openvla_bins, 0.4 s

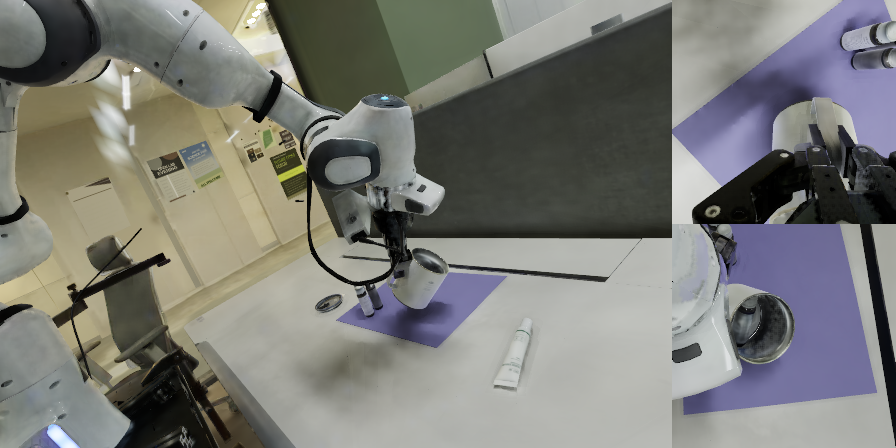R 126 92 751, 16 81 56, -16 -54 82, 15. Camera 407, -39 -90 -19

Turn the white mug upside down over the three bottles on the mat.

123 129 133 144 150 178 0
